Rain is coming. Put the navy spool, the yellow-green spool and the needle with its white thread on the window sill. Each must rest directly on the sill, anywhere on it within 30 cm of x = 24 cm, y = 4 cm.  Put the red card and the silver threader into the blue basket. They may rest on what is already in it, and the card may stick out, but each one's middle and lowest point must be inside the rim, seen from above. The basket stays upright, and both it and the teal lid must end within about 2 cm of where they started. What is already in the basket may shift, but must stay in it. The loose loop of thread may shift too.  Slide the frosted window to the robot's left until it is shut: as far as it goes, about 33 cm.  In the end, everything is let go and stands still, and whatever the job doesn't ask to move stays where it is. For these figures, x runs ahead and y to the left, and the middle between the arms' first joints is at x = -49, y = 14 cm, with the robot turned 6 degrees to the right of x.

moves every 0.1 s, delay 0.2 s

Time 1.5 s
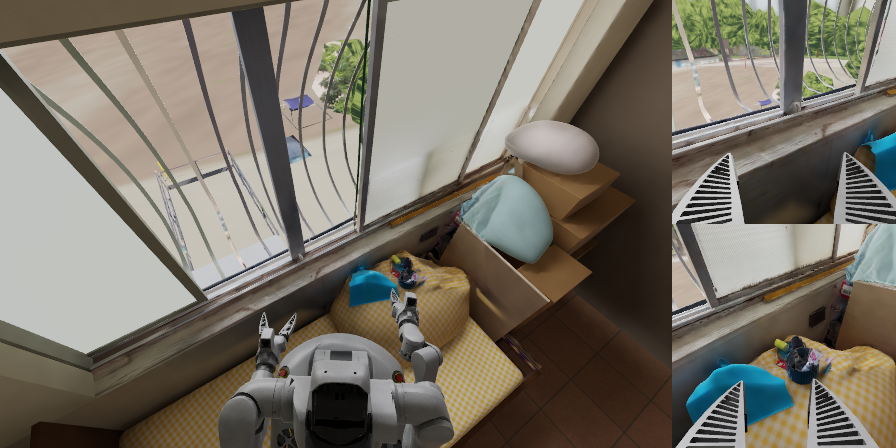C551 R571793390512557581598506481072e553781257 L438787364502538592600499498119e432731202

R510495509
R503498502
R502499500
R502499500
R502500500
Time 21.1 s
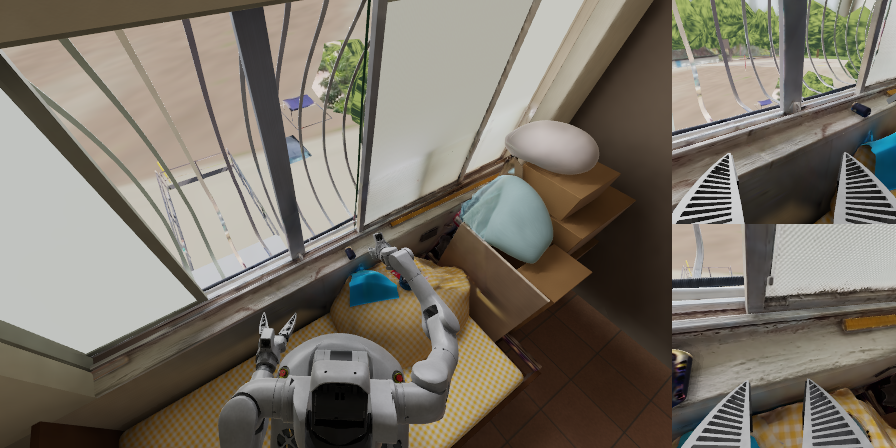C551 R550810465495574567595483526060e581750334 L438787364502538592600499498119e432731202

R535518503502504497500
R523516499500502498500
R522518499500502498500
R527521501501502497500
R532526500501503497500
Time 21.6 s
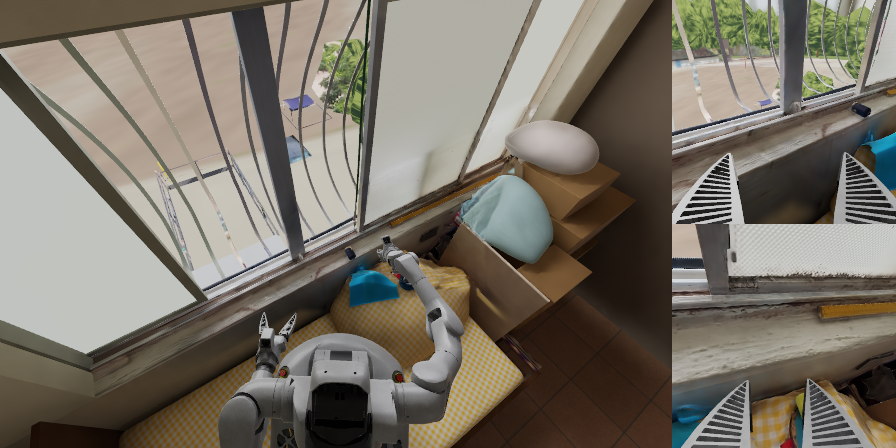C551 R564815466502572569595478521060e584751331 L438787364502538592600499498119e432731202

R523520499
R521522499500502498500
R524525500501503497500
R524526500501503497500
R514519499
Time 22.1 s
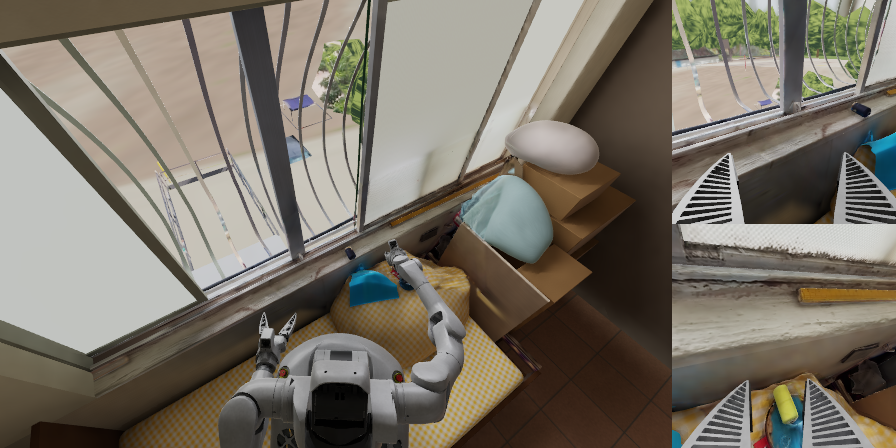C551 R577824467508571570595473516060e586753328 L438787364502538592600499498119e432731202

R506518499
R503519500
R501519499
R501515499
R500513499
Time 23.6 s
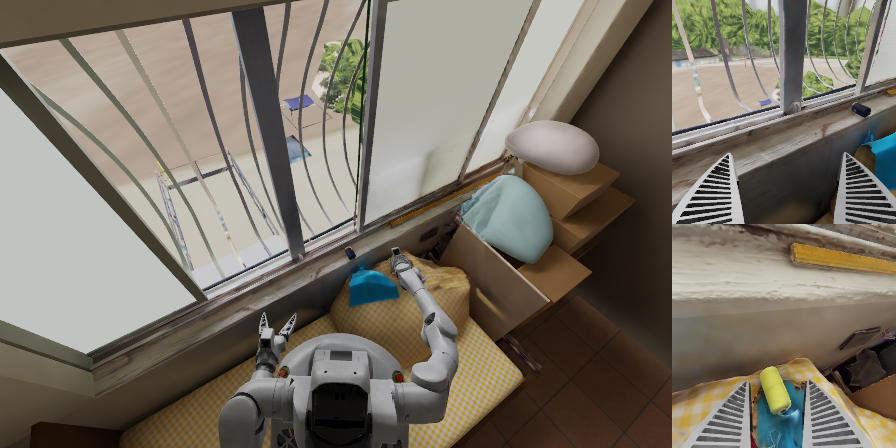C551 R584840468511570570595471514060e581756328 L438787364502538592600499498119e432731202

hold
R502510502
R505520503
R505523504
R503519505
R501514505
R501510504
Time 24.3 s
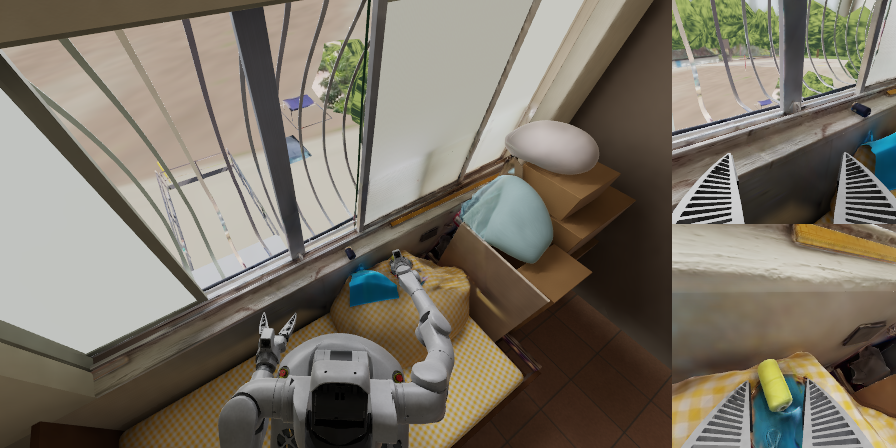C551 R586848469511570570595471514060e576757330 L438787364502538592600499498119e432731202

R500505503500500500495
R499501501500500500495
R499499501500500500492
R500500500500500500492
R501501499500500500492
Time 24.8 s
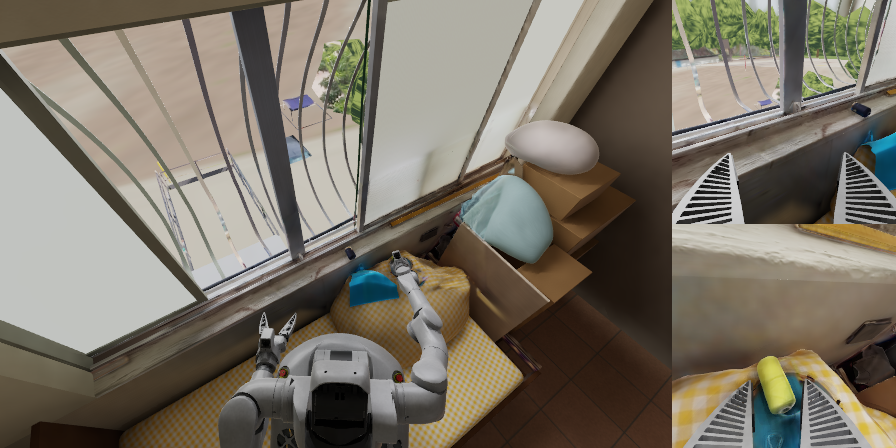C551 R586851470511570570595471514055e569756333 L438787364502538592600499498119e432731202

R500500499500500500492
R501501499500500500492
R502503498500501500492
R501503498500501500492
R499501499500500500492
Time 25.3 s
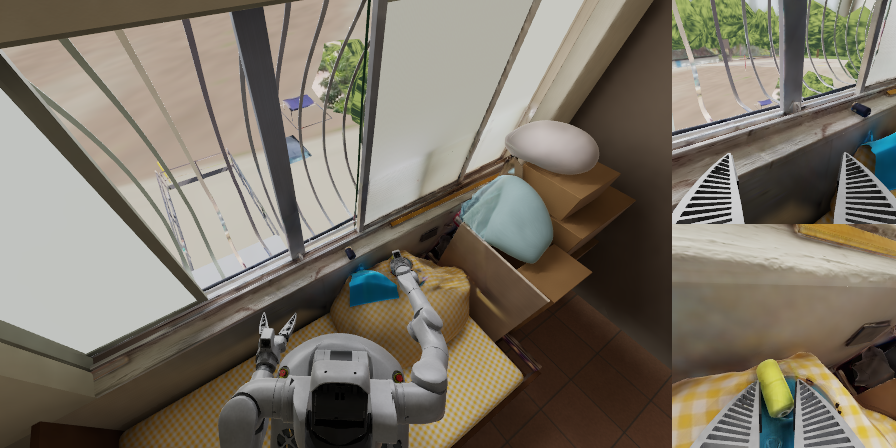C551 R586851470511570571595471514036e570756333 L438787364502538592600499498119e432731202

R499500500500500500492
R500500500500500500492
R500500500500500500492
R500500500500500500495
R500500500500500500506
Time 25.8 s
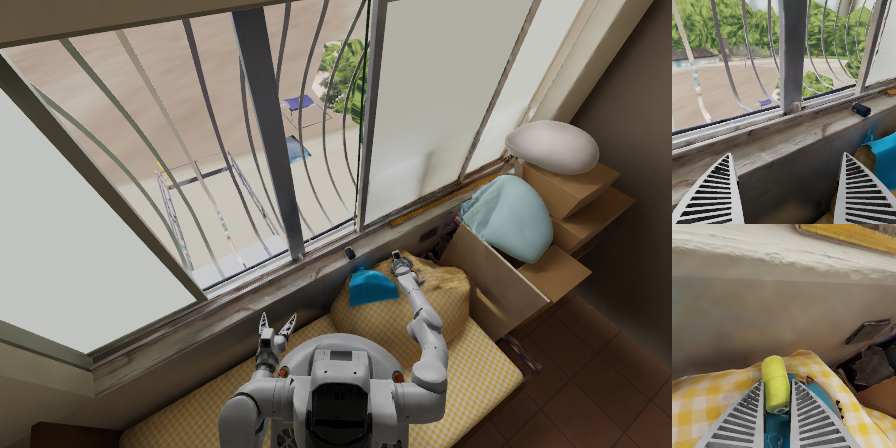C551 R586851470511570571595471514027e570756332 L438787364502538592600499498119e432731202

R500490501
R500480502
R503476501
R503477500
R503486500
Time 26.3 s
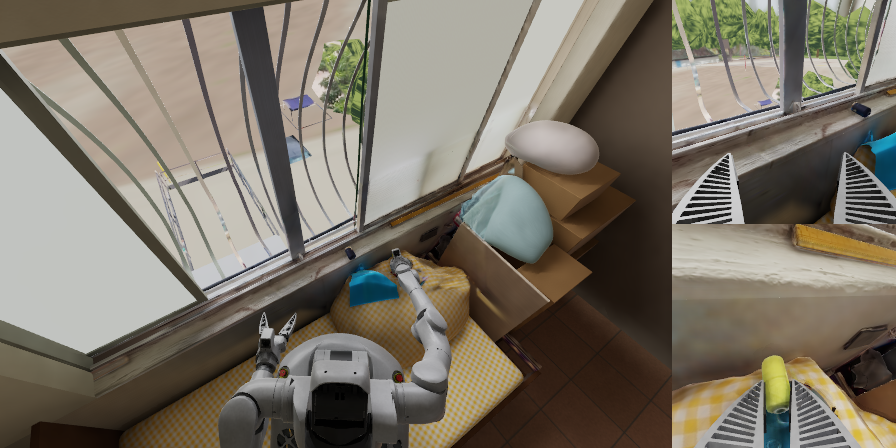C551 R585846471511569571595471514027e574756331 L438787364502538592600499498119e432731202

R503496499
R502500499
hold
hold
R490479496500499502500
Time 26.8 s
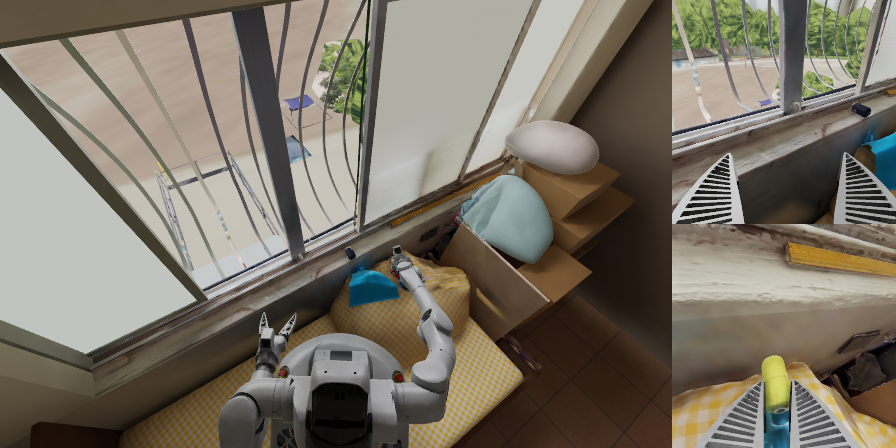C551 R586841471511570571595471514027e578755331 L438787364502538592600499498119e432731202

R479457494500498503500
R476447492501496503500
R476448491501496503500
R476451490500497503500
R473454490500497503500
R467461490501496503500e499501499
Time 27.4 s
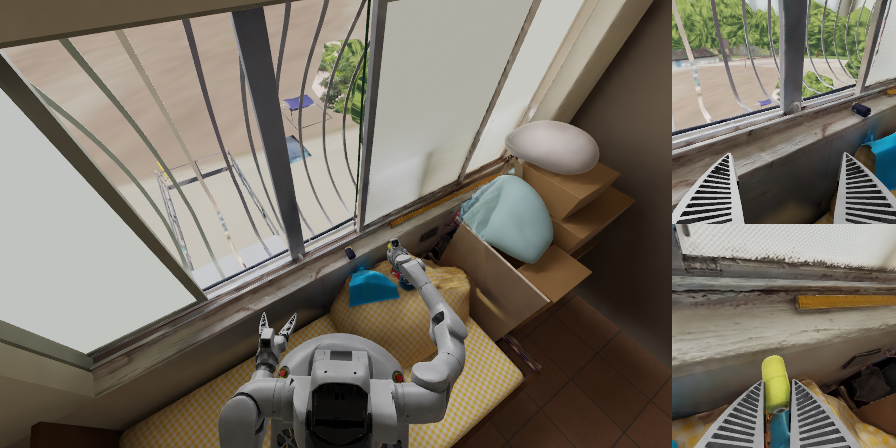C551 R574819469503569572596477518027e587753328 L438787364502538592600499498119e432731202

R462468489502495504500e495505499
R459487485500495504500
R461495486500496504500
R463496489501496504500
R462500489501496504500
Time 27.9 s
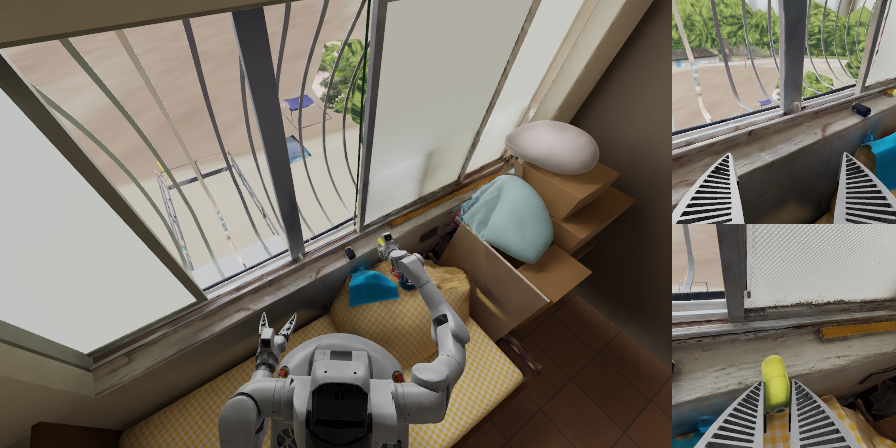C551 R557803464494567574596483524027e588753327 L438787364502538592600499498119e432731202

R463502489500497504500
R461501489501497504500
R472500493501498503500
R471501493501497504500
R467500492501497504500
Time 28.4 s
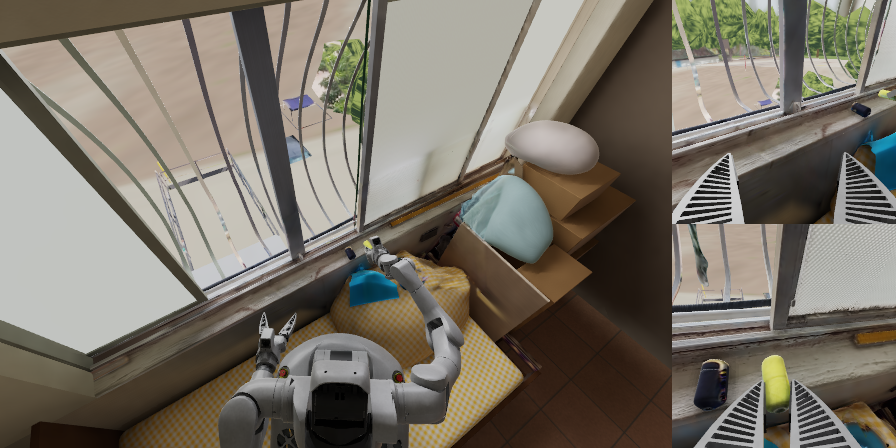C551 R541803460487566574595487528027e584757325 L438787364502538592600499498119e432731202

R461501489501497504500
R470501492501497503500
R469502491501497503500
R465502490501497504500
R459503488501496504500
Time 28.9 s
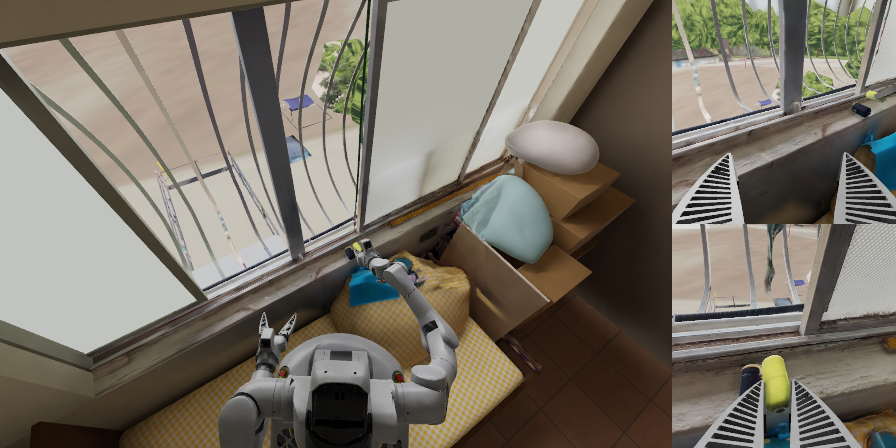C551 R526803456479564574594493533027e580761324 L438787364502538592600499498119e432731202

R471502492500497503500
R472504493501497503500
R467507491501497504500
R466509489501497504500
R472514492501498502500
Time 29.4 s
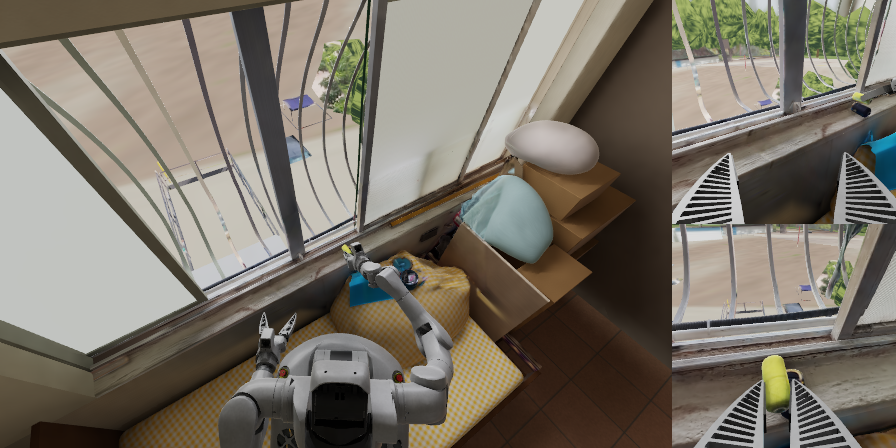C551 R511804453472561574593497537027e576763322 L438787364502538592600499498119e432731202

R478519494
R484516495e487507494
R488514496e489507494
R490514497
R492513498
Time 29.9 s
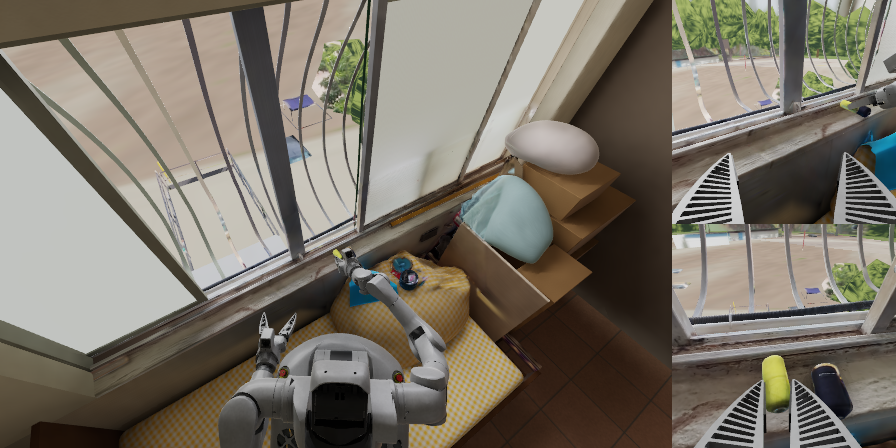C551 R501810450470560574592499539027e571767320 L438787364502538592600499498119e432731202

R492511497
R494509498
R494507498
R495505498
R496505498
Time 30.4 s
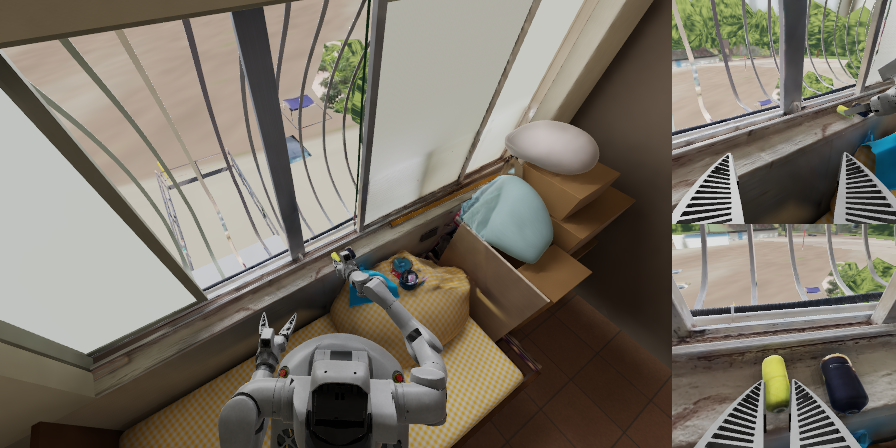C551 R498816450469560574592499539027e569768318 L438787364502538592600499498119e432731202

R496507499
R496508499
R496506499
R497503499500499500525
R497501498500499500525
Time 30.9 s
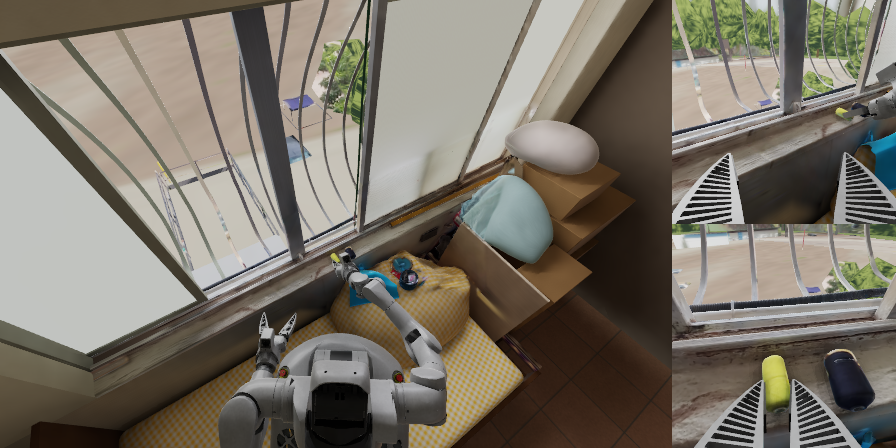C551 R498818450469560574592499539027e568769318 L438787364502538592600499498119e432731202

R498501499500500500515
R498501499
R498501499
R499501499
hold
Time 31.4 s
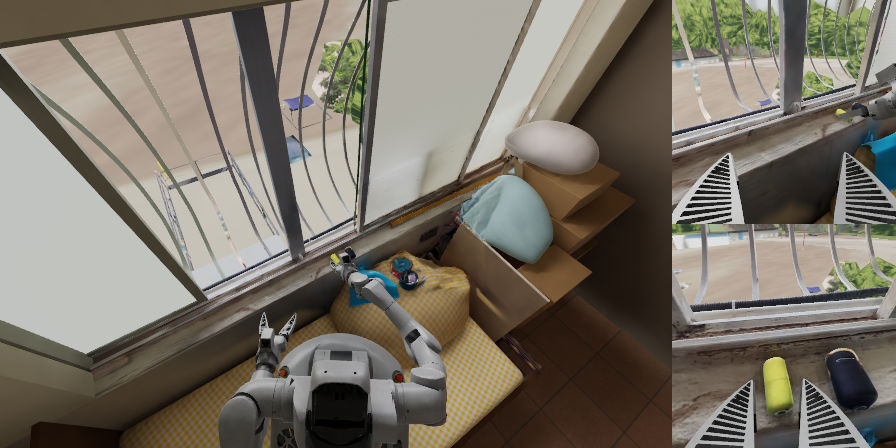C551 R497818449469560574592499539050e568769317 L438787364502538592600499498119e432731202

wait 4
R504483495
R508466490
R523472495500498498511
R534487500499495495511
R535493505499496494506
R535491510500497494512
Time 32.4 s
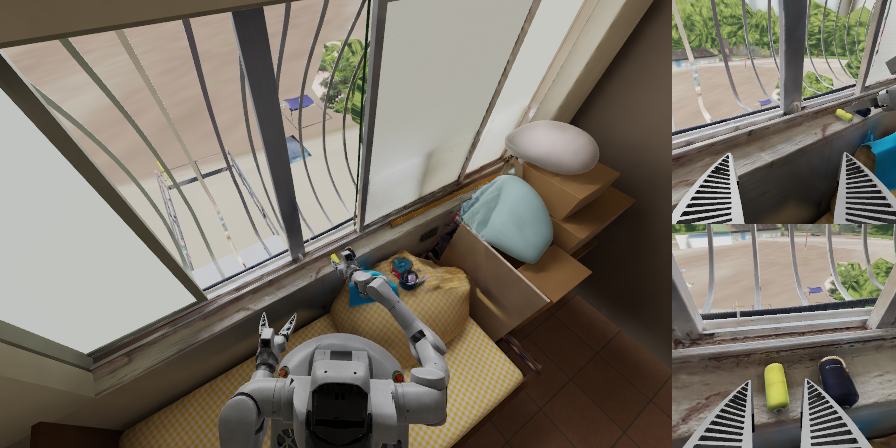C551 R499810446468560573592499540055e571768317 L438787364502538592600499498119e432731202

R536494510499496495512
R541495511499495494507
R532497509500497495500
R531498509500497495512e513491503
R534501508500496495512e515489503
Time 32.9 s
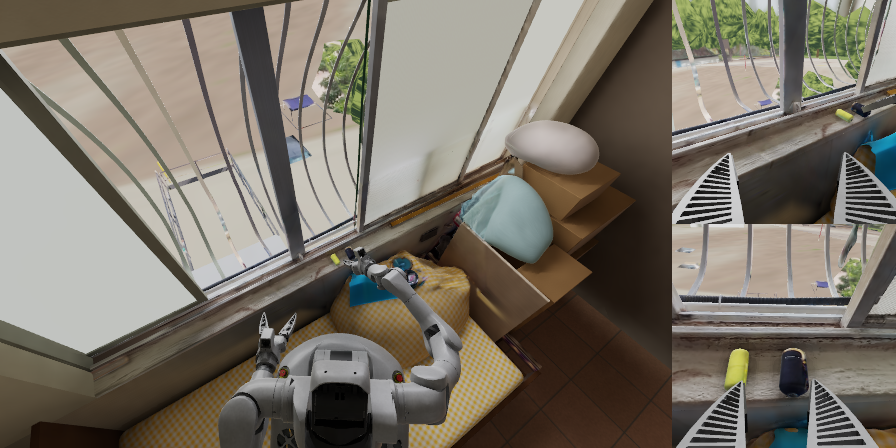C551 R517809449468565569587492548071e584761321 L438787364502538592600499498119e432731202

R541501510499496494507
R529498509500498496500
R528498510501498496511
R531503509500496495511
R539505511500495494506
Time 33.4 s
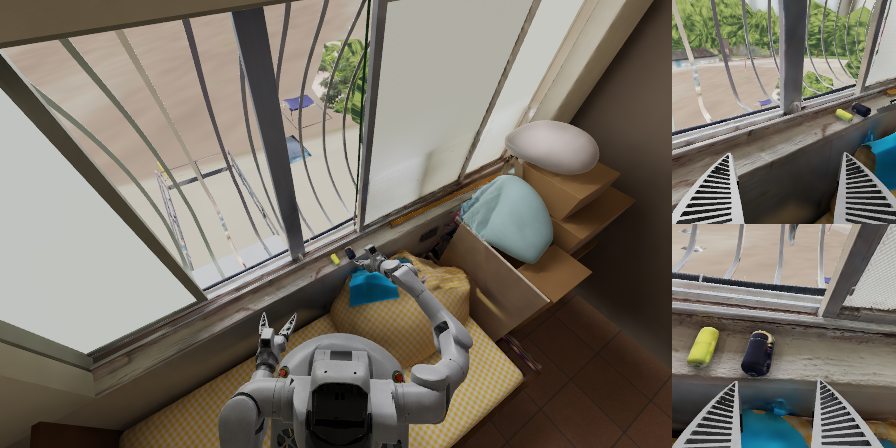C551 R532811451469569565583486554085e591756322 L438787364502538592600499498119e432731202

R526498510501497496500
R525501510500498496510
R528508509500496495510
R536510511500496495505
R524503508500497497500
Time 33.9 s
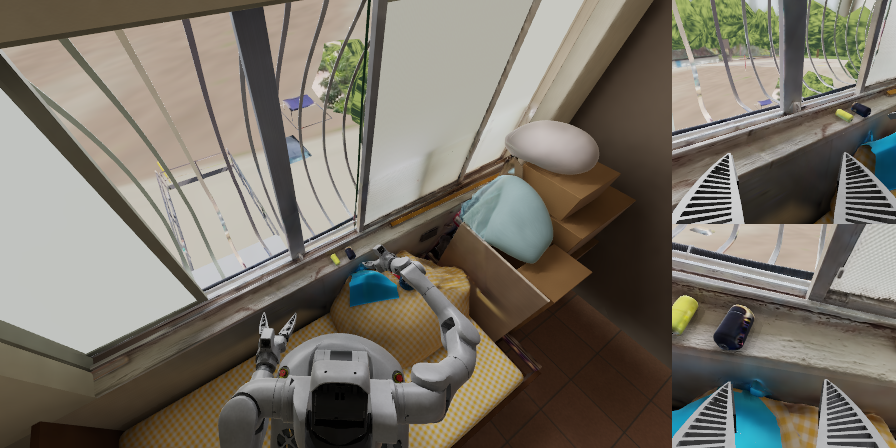C551 R545816453470573562577481560099e597751323 L438787364502538592600499498119e432731202

R523504508500497496510
R527510509500496495510
R533514510500496495506
R522507509501497497500e497500503
R520508508500497496509
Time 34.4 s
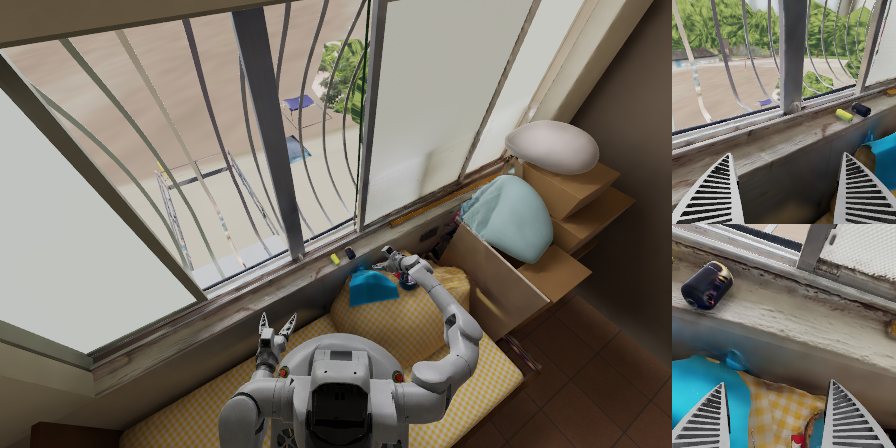C551 R559824455472576558571476566110e598748324 L438787364502538592600499498119e432731202

R520515506499496496509
R522516507500496496505
R513505508501497498500
R505506505
R501509505
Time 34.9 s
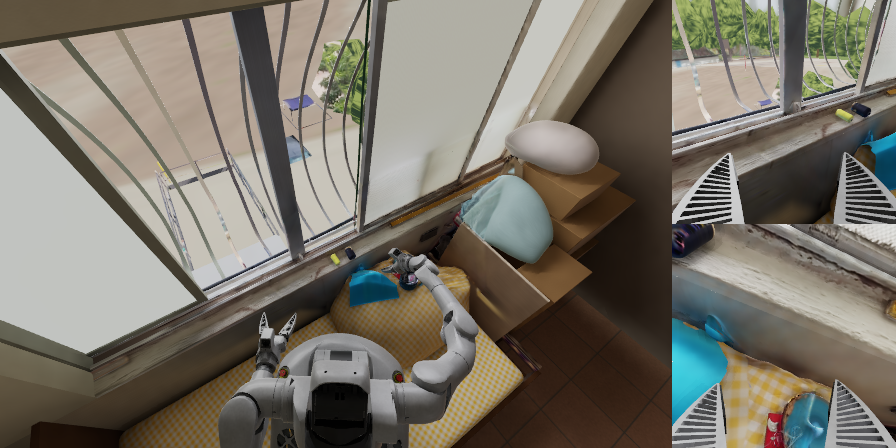C551 R569832456474579556566472570119e596748326 L438787364502538592600499498119e432731202

R500512503
R499510502
R500508501
R500507500
R500507500
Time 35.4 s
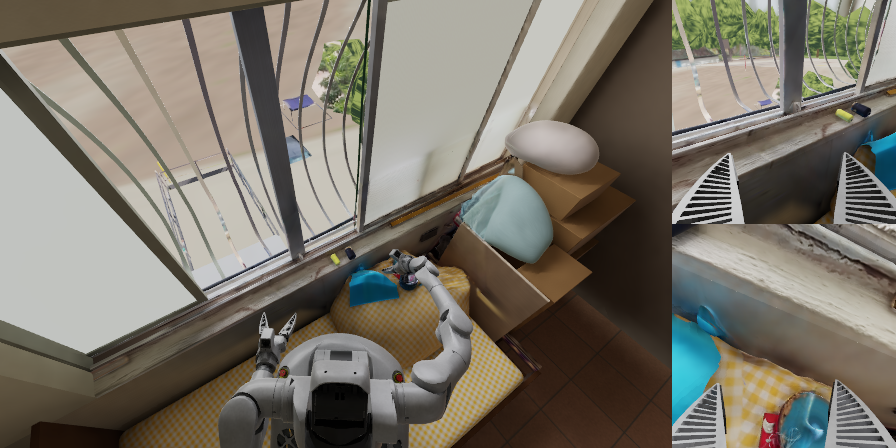C551 R571836458473578556565471571119e593749327 L438787364502538592600499498119e432731202

R500507500
R500507500
R500506500
R499504499
R499502499
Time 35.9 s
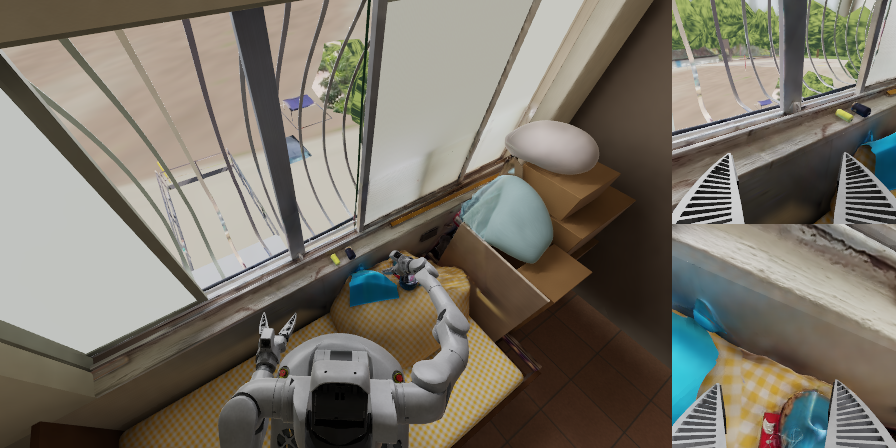C551 R571840459473578556565471571119e590750328 L438787364502538592600499498119e432731202

hold
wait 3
R499509497
R498517495
R498515496
R498512497
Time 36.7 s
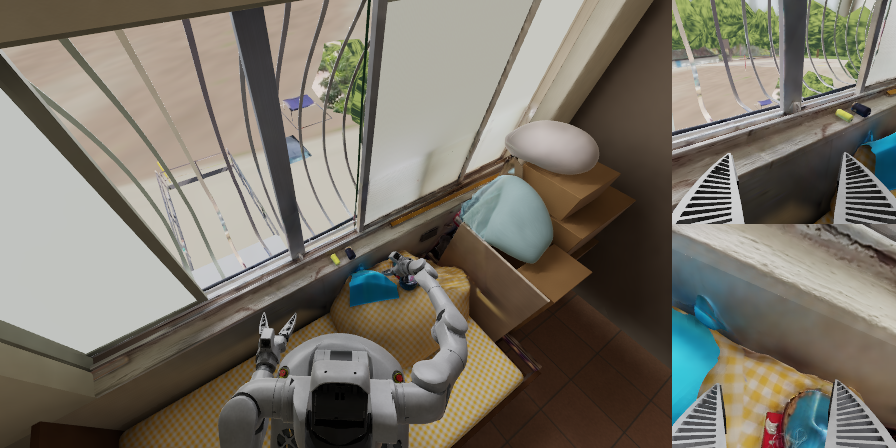C551 R571843458473578556564471571119e589751328 L438787364502538592600499498119e432731202

R498511497
R498511496
R499507498
R500506499
R499506499
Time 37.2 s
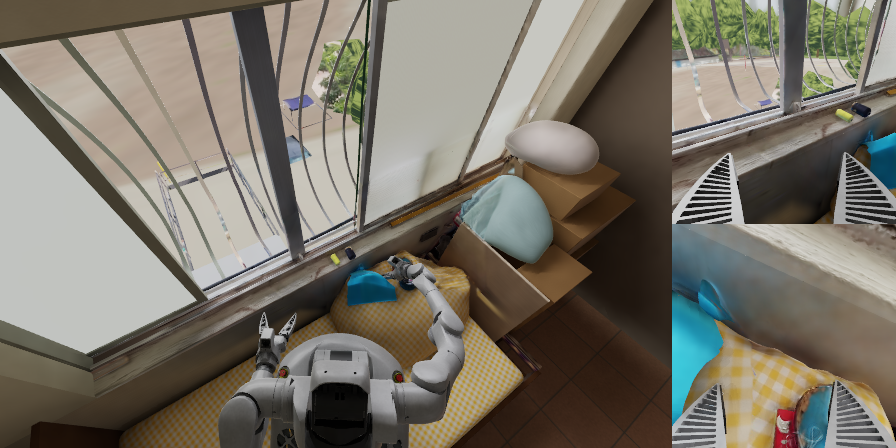C551 R570849456473578556564472571119e587753327 L438787364502538592600499498119e432731202

R499506498
R500505499
R500505500
R500506499
R500507499
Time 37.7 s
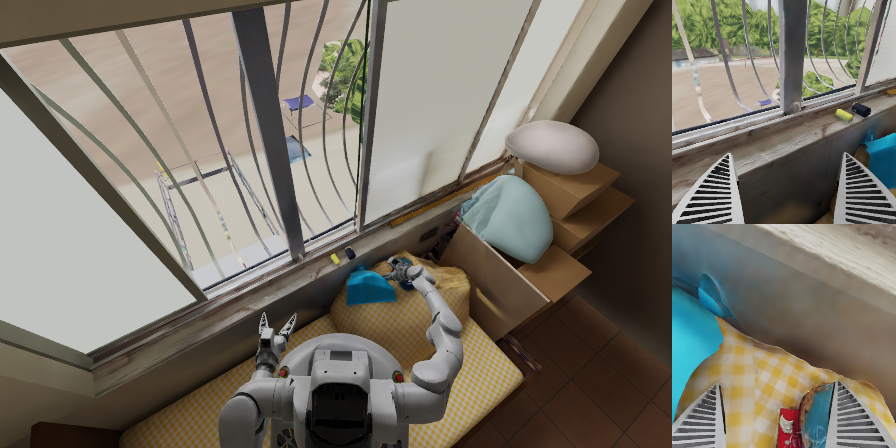C551 R570850456473578556564471571120e586754327 L438787364502538592600499498119e432731202

R500500500500500500500
R500500500
R502502500
hold
hold
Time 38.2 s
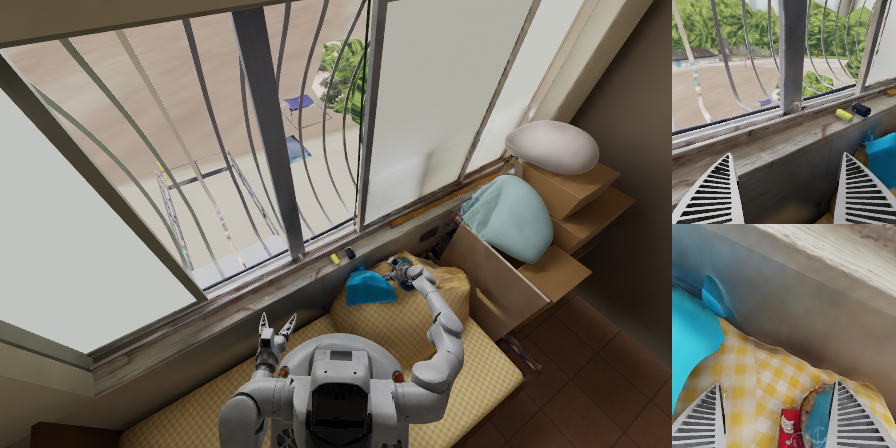C551 R569850456472578556564471571120e587754327 L438787364502538592600499498119e432731202

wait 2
R501502502500501499500
R502504502499502499500
R501504501
R500500500500500500500
R500500500500500500500
R502500499
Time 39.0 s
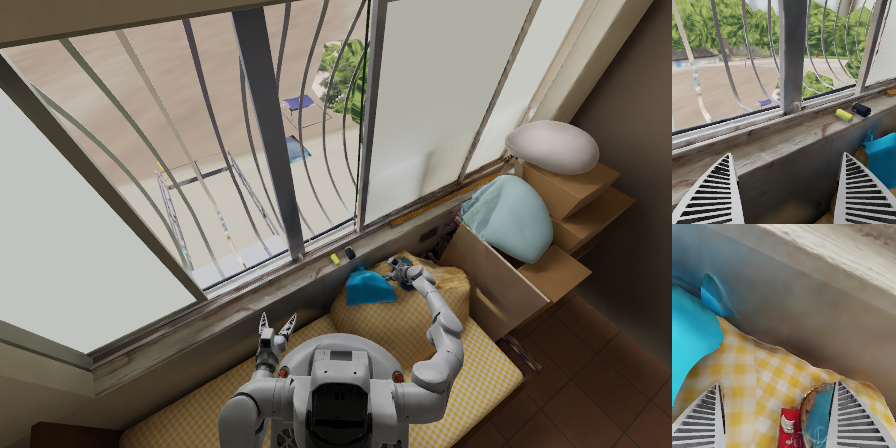C551 R569850455472578556563471572121e586754327 L438787364502538592600499498119e432731202

R499497500
R499493499
R499494499
R502497500
R503499501
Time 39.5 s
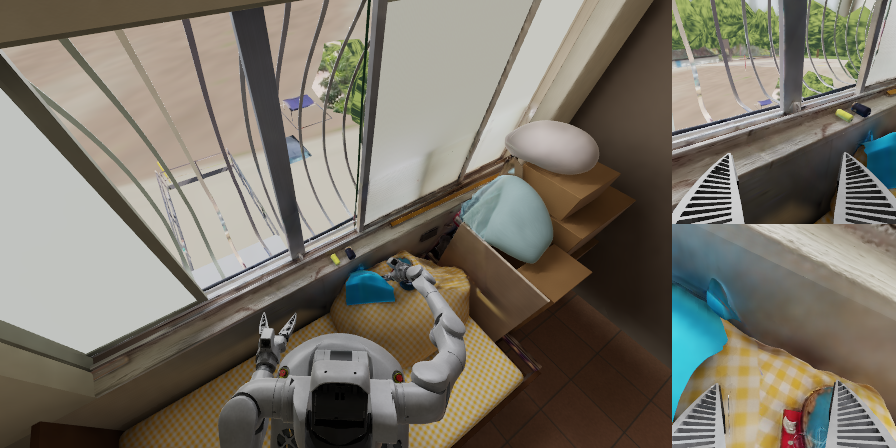C551 R568849455472578556563471572120e588754326 L438787364502538592600499498119e432731202

R502498501
R501498501
hold
hold
hold
R502502502498501498500
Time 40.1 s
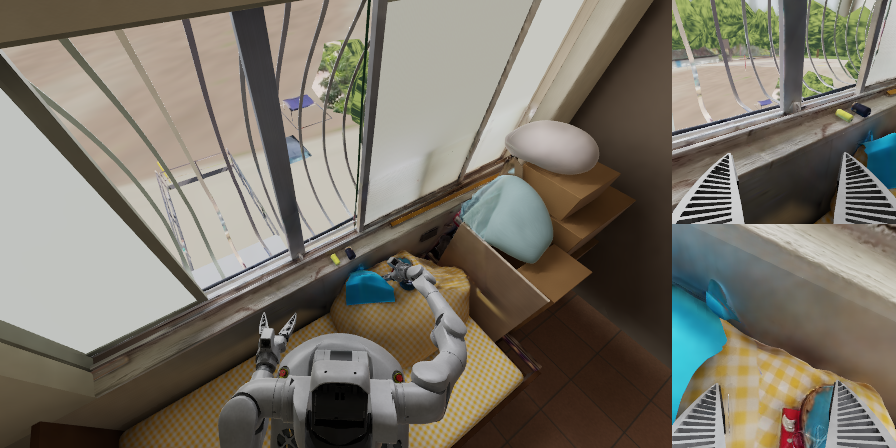C551 R569848455473578556564471571120e589754326 L438787364502538592600499498119e432731202

R503503503496502495500
R501502505495502493500
R500501505495502493500
R499499504498501496500
R498498504
hold
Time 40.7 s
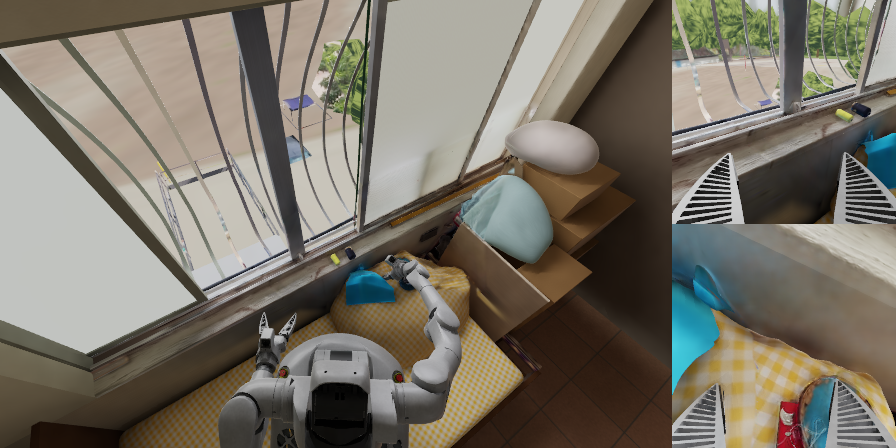C551 R570851455480584551565472571120e584752330 L438787364502538592600499498119e432731202

hold
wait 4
R500501500
R500502500
R500503500
R500503500
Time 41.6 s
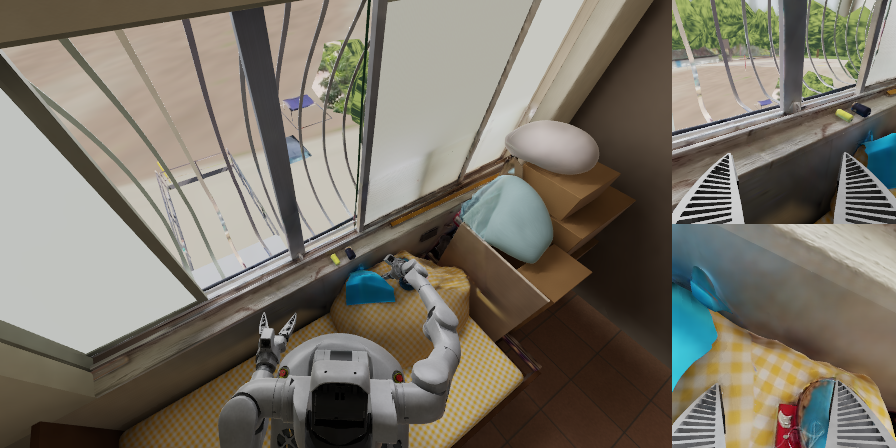C551 R570850456482584551564471571120e583752331 L438787364502538592600499498119e432731202

R500504500
R500505500
R500505500
R500506500
R500500500
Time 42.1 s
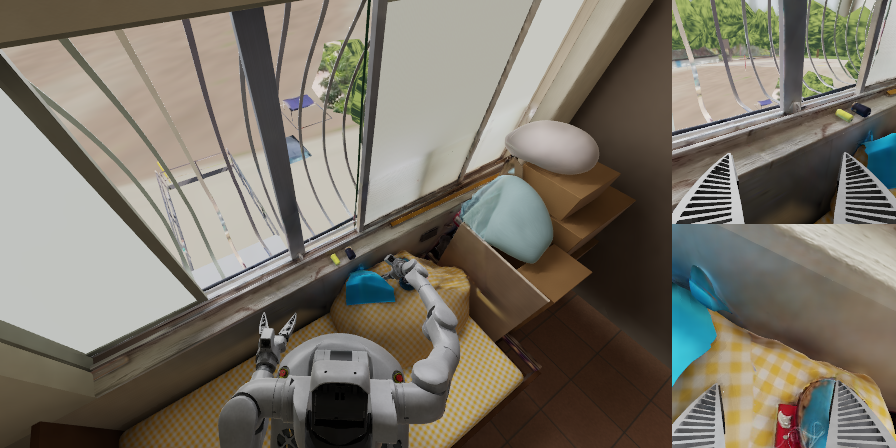C551 R570850456481584551564471571121e583752331 L438787364502538592600499498119e432731202

R500500500
R504500499
R501497499
R500498499
hold
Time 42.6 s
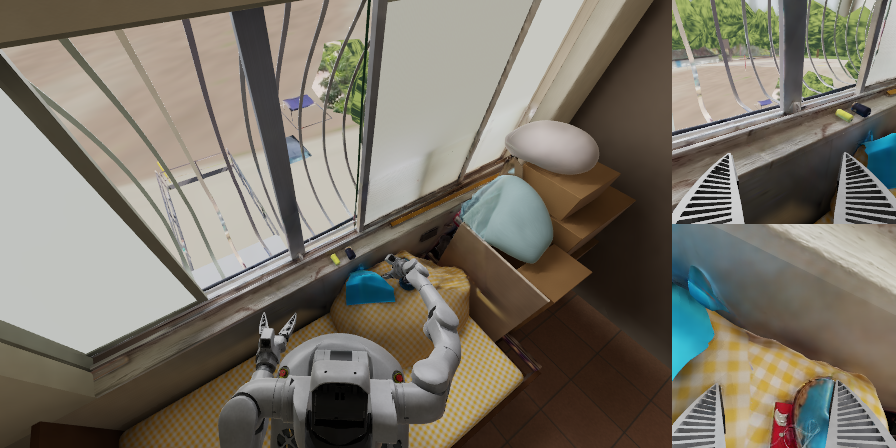C551 R571850456482584552564470571120e584751331 L438787364502538592600499498119e432731202

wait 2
R500493495498499502495
R499486491497498504495
R500486489497497505492
R500491486497497505492
R498494485497496505492
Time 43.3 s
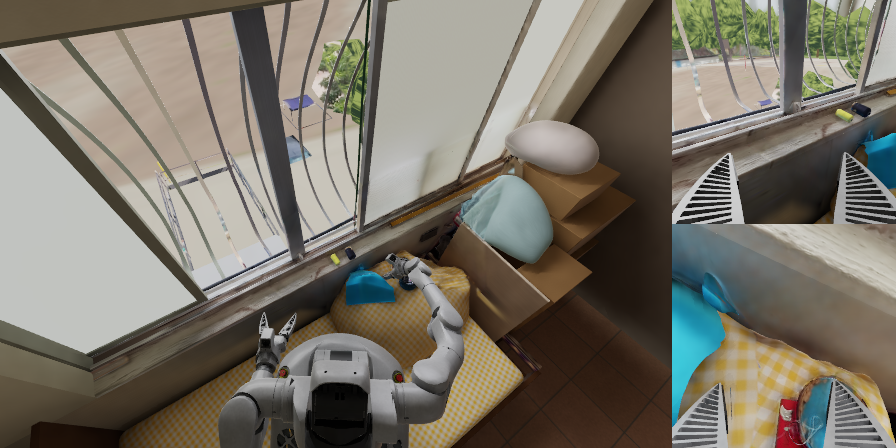C551 R570847454479585549563474573115e587750330 L438787364502538592600499498119e432731202

R496497486498496505492
R497499487498497504492
R497500492499499502492
R497500494499499502492
R498500493499499502492
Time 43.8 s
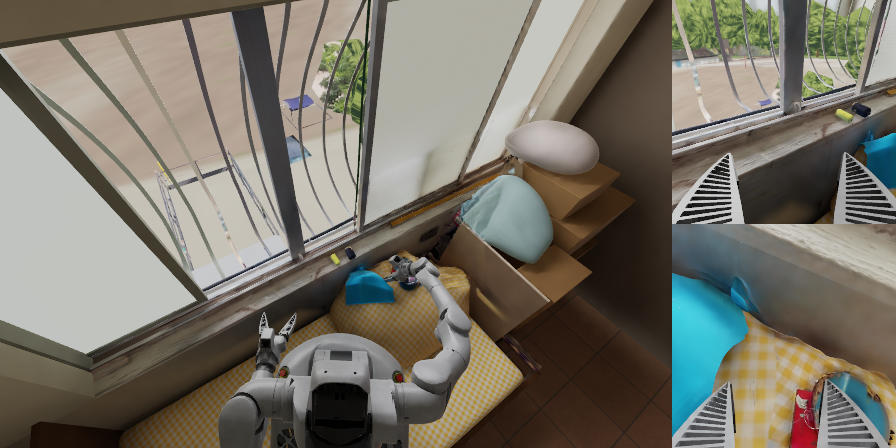C551 R570845447470585543560482578097e592749328 L438787364502538592600499498119e432731202

R499500493499499503492
R497500493499498503492
R497500494499498502492
R498500494499499502492
R498500494499499502492
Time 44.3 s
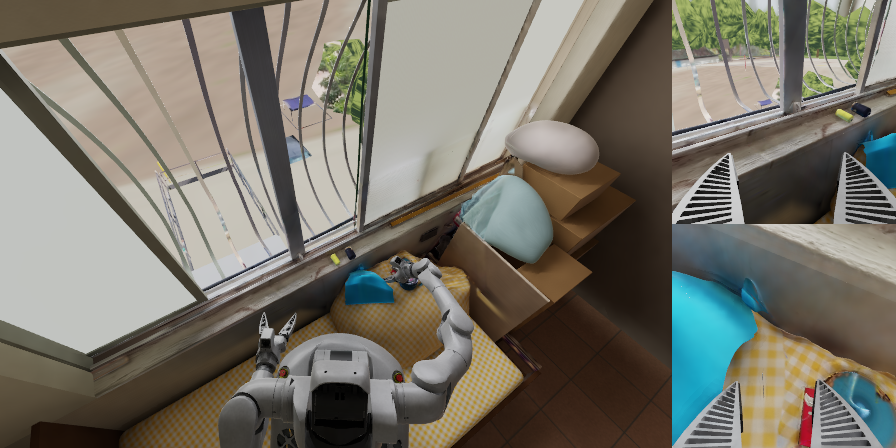C551 R569845444466585541559485579080e594749327 L438787364502538592600499498119e432731202

R498500496499499501492
R497500499500499501492
R498500500500500501492
R498500500500500501492
R498500500500500501492
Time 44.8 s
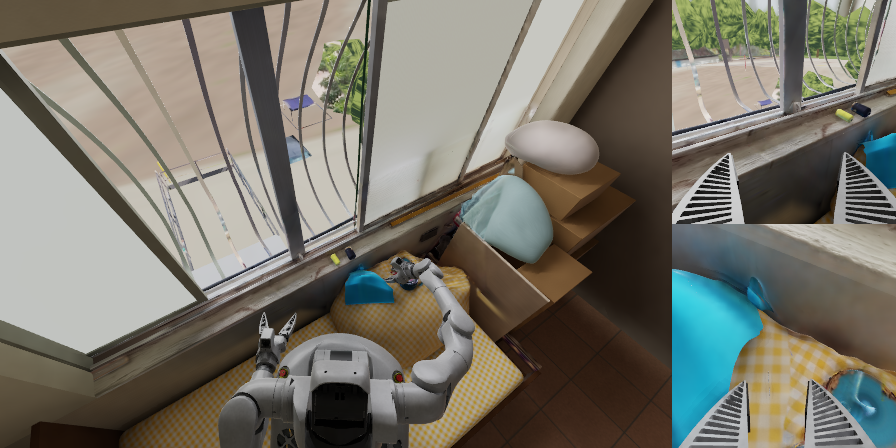C551 R569845442465585539559487580064e594749326 L438787364502538592600499498119e432731202

R498499500500500500492
R498499501501500500492
R500500500500500500492
R502501499500500500492
R500500500500500500492
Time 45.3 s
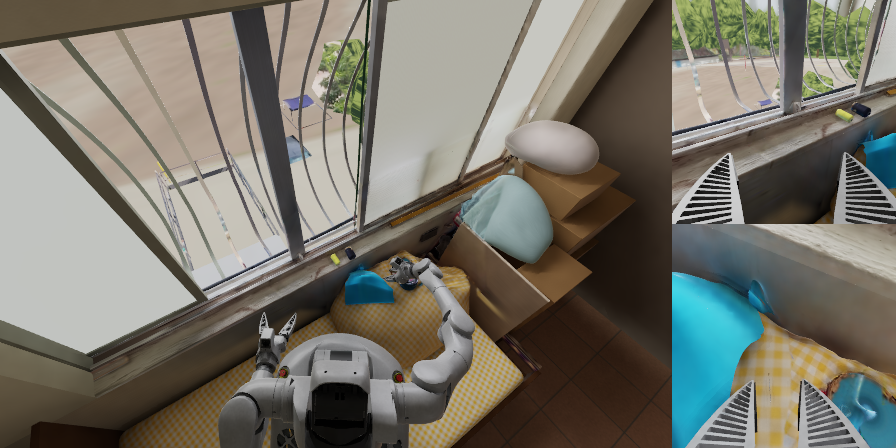C551 R568844442465585539558487580047e594749326 L438787364502538592600499498119e432731202

R499500501500500500492
R499500500500500500495
hold
hold
hold
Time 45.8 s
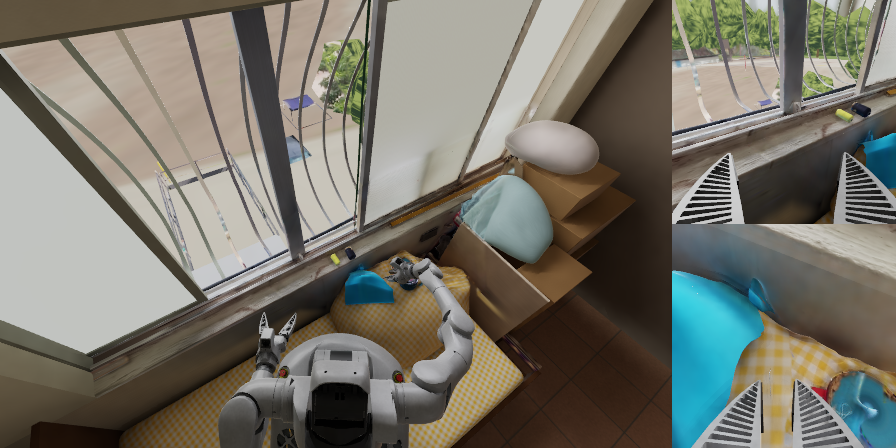C551 R568845442464585539558487580034e594749326 L438787364502538592600499498119e432731202

hold
R499505501500501500495
R497509501500501500495
R494512500500501500492
R492512500500501500492
R494508499500500500492
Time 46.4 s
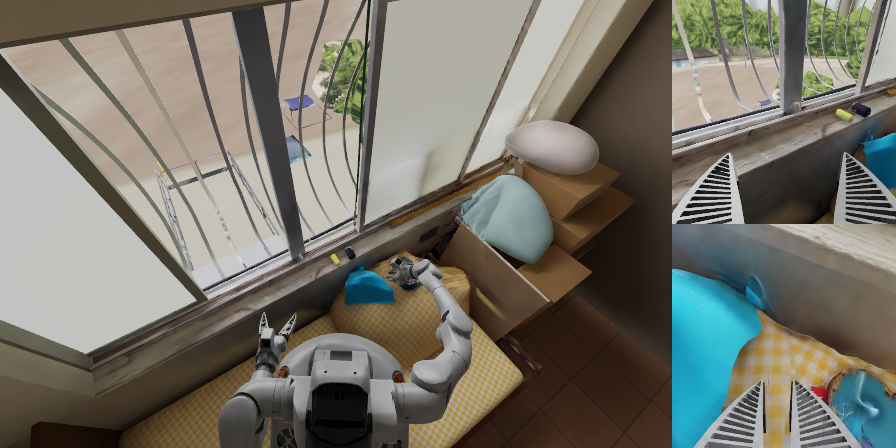C551 R568847443465585540560487579027e593749327 L438787364502538592600499498119e432731202

R496507498500500501492
R497507497500500500492
R496508497500500500494
R496505498
R498505498
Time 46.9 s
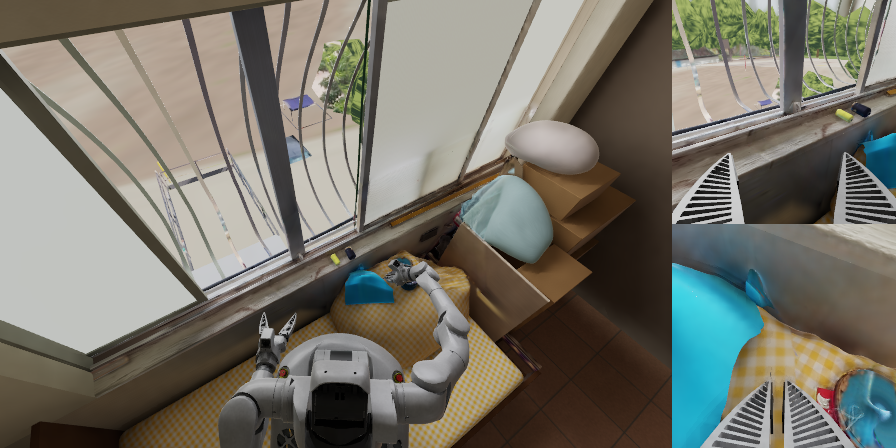C551 R567850442466585541561487579011e591751327 L438787364502538592600499498119e432731202

R498504499
R498505499
R498505499
R498505499
R498506499
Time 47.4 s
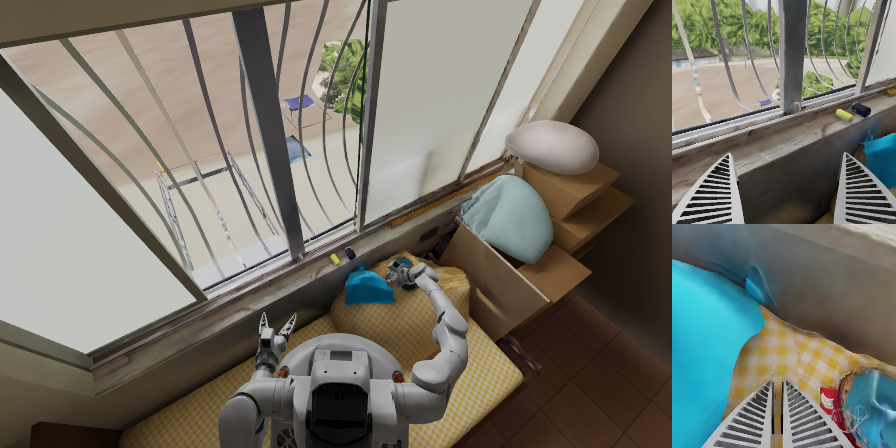C551 R566852442466585541561487578009e590752327 L438787364502538592600499498119e432731202

R498505498
R498503498
R499503498
R499502498
R499502498
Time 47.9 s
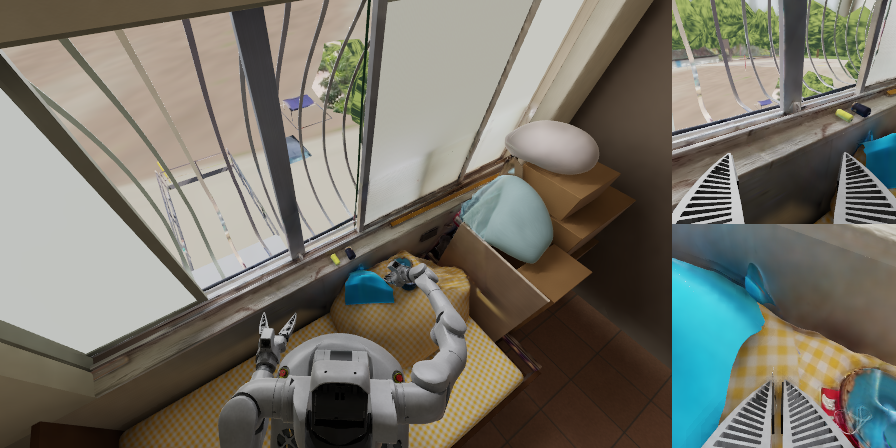C551 R566853442466585541561487578009e589752327 L438787364502538592600499498119e432731202

R498502498
R499502498
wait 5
R500502499
R501502500
hold
hold
hold
hold
